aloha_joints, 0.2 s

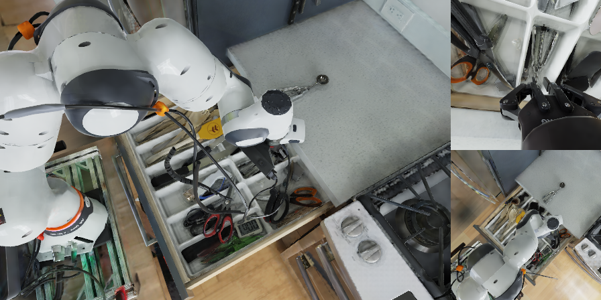R joints -1 33 1 -119 13 162 -29, 616 -3 -94, 15 8 -99, -27 96 3, 27. Camera 299 -345 783, 18 41 -89, 92 -39 1
[-0.012, 0.575, 0.009, -2.083, 0.234, 2.821, -0.512, 0.30]

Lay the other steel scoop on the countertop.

[-0.016, 0.593, 0.013, -2.059, 0.235, 2.821, -0.514, 0.30]
